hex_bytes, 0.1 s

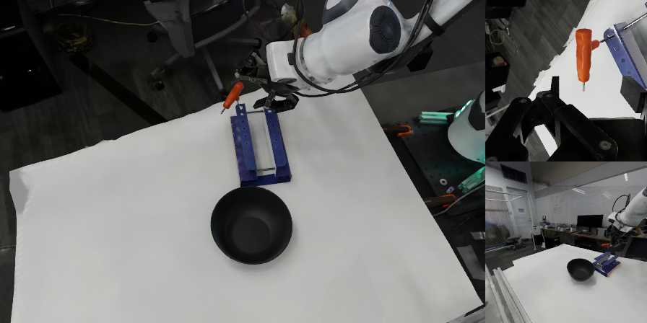R 7 653 566, -59 75 30, 66 66 -35, 70. Camera 840, 0 86 52, 100 0 0

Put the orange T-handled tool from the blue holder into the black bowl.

7F67FF80C80080080037C
